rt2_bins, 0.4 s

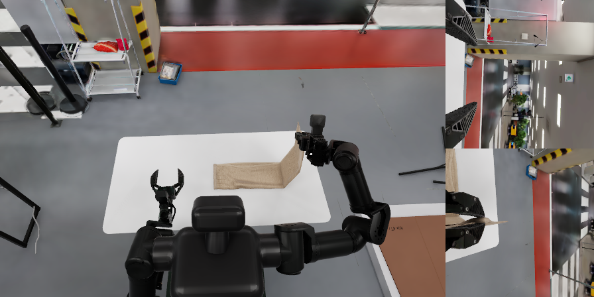R 521 -390 405, 78 -5 -62, -6 -100 1, 9. L 465 229 227, 100 3 7, 3 -100 4, 95. Camera -180 4 1374, 54 -3 -84, -3 -100 2

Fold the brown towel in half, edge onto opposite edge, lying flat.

0 130 211 118 127 129 130 255 128 128 128 128 128 128 0
